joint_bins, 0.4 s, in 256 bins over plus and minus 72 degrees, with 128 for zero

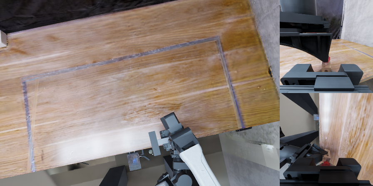R joints 14 109 89 -73 -2 -77, 337 -204 93, -5 2 -100, 100 3 -5, 20. L joints -68 140 71 67 -53 0, 327 -204 32, 97 -26 -1, -26 -97 -1, 26. Camera 433 -41 959, 14 -3 -99, -21 -98 0

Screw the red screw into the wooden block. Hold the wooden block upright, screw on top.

127 128 128 128 127 128 0 128 128 128 128 128 128 0
